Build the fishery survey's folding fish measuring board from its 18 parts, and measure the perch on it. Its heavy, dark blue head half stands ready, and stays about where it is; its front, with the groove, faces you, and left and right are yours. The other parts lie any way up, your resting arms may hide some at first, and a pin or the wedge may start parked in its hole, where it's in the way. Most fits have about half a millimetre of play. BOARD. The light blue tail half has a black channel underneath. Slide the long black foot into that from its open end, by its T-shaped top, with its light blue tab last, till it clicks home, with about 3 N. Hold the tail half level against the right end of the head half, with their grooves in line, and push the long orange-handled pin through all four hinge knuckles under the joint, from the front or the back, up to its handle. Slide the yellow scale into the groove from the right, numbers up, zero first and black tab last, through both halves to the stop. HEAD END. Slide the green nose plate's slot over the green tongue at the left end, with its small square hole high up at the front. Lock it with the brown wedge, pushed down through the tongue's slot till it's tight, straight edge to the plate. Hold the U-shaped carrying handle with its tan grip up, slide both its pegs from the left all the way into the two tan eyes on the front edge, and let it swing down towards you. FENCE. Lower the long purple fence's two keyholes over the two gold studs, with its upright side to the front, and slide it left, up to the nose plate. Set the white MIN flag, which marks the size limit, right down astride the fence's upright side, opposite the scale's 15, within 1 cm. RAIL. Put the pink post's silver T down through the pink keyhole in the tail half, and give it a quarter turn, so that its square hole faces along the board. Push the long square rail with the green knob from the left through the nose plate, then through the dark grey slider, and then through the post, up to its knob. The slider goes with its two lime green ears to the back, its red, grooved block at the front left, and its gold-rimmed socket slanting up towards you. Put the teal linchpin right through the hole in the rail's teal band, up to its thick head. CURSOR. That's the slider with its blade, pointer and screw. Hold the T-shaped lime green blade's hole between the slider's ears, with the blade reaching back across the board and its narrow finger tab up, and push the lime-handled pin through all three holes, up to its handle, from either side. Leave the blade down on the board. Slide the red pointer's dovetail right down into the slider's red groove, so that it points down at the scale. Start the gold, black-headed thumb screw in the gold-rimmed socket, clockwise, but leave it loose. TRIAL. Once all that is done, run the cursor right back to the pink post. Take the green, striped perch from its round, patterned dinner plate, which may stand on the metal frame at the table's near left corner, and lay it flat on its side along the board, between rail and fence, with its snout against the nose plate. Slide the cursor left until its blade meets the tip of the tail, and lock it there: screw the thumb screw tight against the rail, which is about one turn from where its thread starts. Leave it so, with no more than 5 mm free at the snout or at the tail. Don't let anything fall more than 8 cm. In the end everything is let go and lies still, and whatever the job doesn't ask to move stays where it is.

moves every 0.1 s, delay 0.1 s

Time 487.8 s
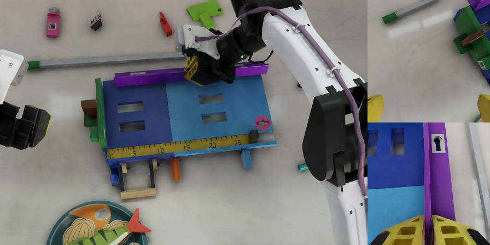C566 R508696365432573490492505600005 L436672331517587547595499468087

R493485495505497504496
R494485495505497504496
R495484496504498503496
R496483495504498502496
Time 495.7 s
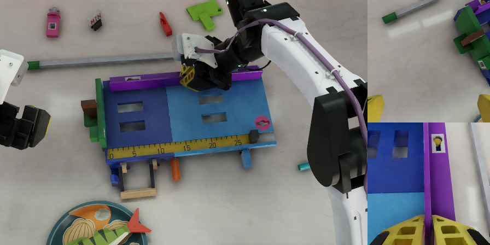C566 R506698363428569493489499599005 L436672331517587547595499468087

R501503500
hold
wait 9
R496500499499500500508
R494501499
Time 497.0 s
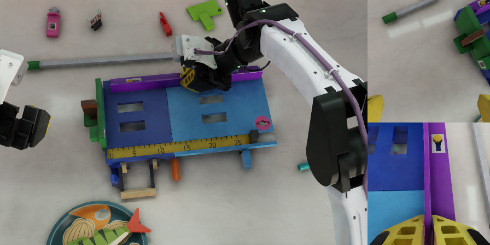C566 R506699363429570493489499599005 L436672331517587547595499468087

R494501499
R492501499
R490501499
R487501498
R484501498
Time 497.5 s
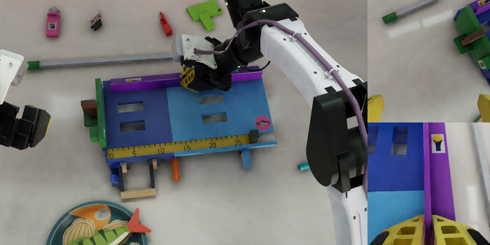C566 R506699363429570493489499599005 L436672331517587547595499468087

R485501498
R485501498
R486501497
R487501497
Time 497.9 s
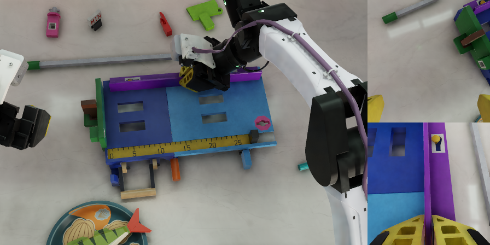C566 R505699363429570493490500600005 L436672331517587547595499468087

R487501497
R487500497
R487500497
R487501497
R487501497
R487501497
R487501497
R487500497
R487501497
R490501498500499500504
R493501499
R495501500
R498501500
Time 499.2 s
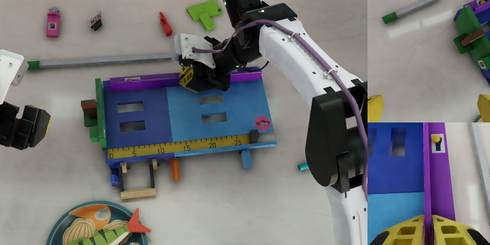C566 R505699363429570493490500600005 L436672331517587547595499468087

R500501500
R502501500
R504500501
R504500501
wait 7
